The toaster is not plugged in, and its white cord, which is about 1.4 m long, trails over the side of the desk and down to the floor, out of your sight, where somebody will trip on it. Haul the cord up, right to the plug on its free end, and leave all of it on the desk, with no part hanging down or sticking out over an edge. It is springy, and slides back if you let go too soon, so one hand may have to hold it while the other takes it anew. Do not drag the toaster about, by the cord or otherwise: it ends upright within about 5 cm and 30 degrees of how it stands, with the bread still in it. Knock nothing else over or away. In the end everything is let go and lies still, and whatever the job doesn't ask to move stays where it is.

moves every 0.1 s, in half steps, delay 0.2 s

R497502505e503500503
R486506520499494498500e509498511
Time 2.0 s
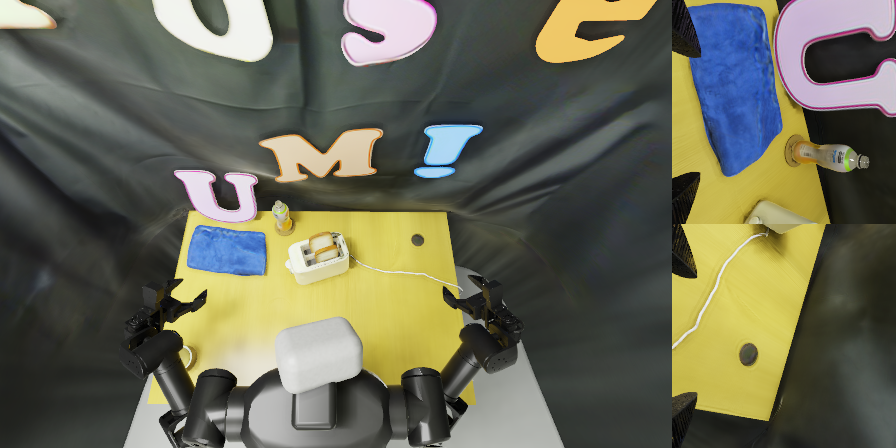C565 R604786332472560575593496538093e568779231 L382789331531560574592500461093e408776221

R470512539497484497500e517496523
R456518559495478494500e526494533
R442528571493474492500e531490542
R430536576491468489500e536488548
R425548575487464485500e541482554
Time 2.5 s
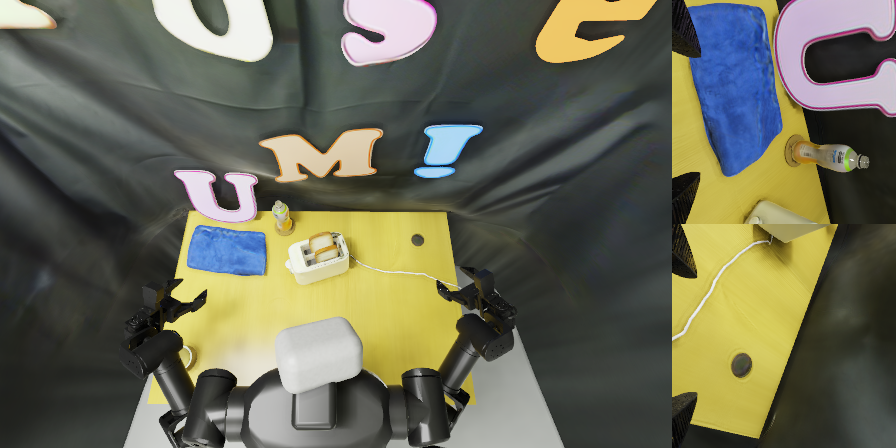C565 R596790343465563569587494550093e573778237 L382789331531560574592500461093e408776221

R427558571483462480500e545478559
R432570559479462476500e545472559
R446582544478464471500e545468556
R465594527476464466500e546464553
R494602508473466463500e546460550
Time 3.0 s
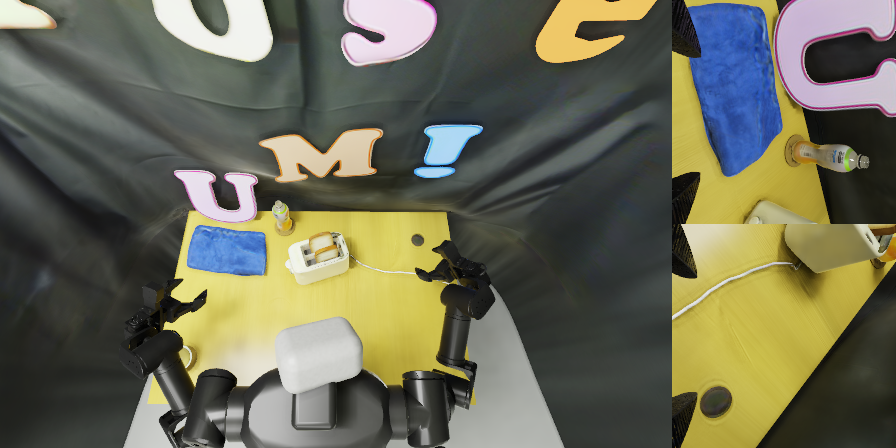C565 R580805358460579546565490575093e584772250 L382789331531560574592500461093e408776221

R525602492472470458500e545458546
R556600479472474455500e544456539
R582592466472478455500e541454533
R607580456472484458500e538456528
R623564450473486460500e535458523
